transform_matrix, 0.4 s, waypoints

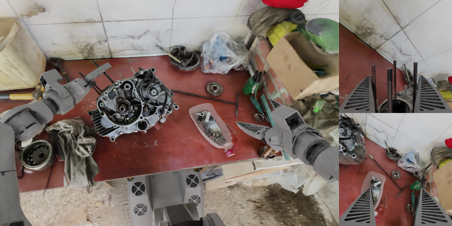R 364 -256 261, 76 3 -65, 35 -86 37, 119. L 642 265 170, 75 -54 -38, -1 -59 80, 119. Camera 109 116 830, 45 -13 -88, -15 -99 8
right matrix: 0.548 0.351 0.760 0.364 0.511 -0.859 0.028 -0.256 0.662 0.373 -0.650 0.261; gripper: 0.119
left matrix: 0.659 -0.012 0.752 0.642 0.601 -0.593 -0.536 0.265 0.453 0.805 -0.384 0.170; gripper: 0.119

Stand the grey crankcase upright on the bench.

left matrix: 0.653 -0.017 0.757 0.646 0.601 -0.596 -0.532 0.267 0.460 0.803 -0.379 0.170; gripper: 0.076
